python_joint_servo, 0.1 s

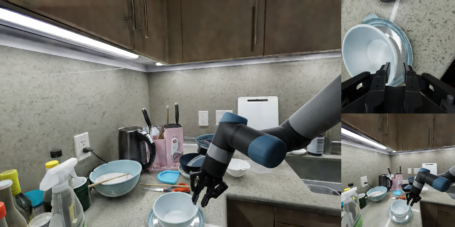R joints -192 -76 124 -147 -69 23, 536 108 74, 22 31 -93, -51 -77 -38, 24. Camera 181 471 441, 80 -58 -15, -59 -81 -4
arm.servo_j([-3.358, -1.323, 2.164, -2.570, -1.212, 0.401])
arm.gripper.move(0.024)

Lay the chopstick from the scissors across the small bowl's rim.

arm.servo_j([-3.372, -1.376, 2.159, -2.515, -1.210, 0.386])
